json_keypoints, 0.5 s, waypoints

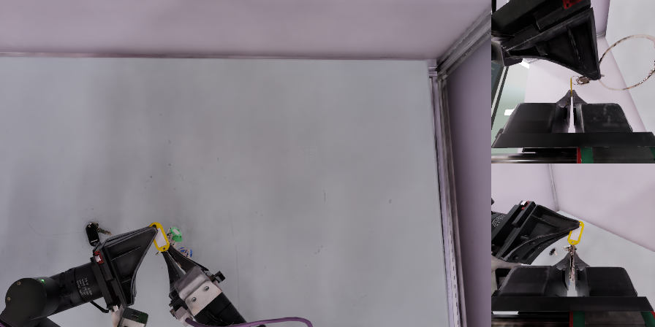R 335 -19 223, 75 66 -2, 66 -75 0, 7. L 359 5 265, 35 -94 0, 30 11 -95, 2. Camera 322 -140 1016, 20 0 -98, 2 -100 0
{"right": {"points": [244.6, -98.4, 226.0, 325.7, -8.9, 223.4, 343.4, -29.0, 223.5]}, "left": {"points": [316.7, 117.7, 264.6, 362.3, 6.7, 254.3, 355.7, 4.2, 275.0]}}

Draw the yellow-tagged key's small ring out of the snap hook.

{"right": {"points": [244.5, -98.3, 226.1, 327.5, -11.0, 223.4, 341.6, -27.0, 223.4]}, "left": {"points": [316.7, 117.7, 264.6, 362.0, 6.5, 255.1, 355.9, 4.2, 274.0]}}
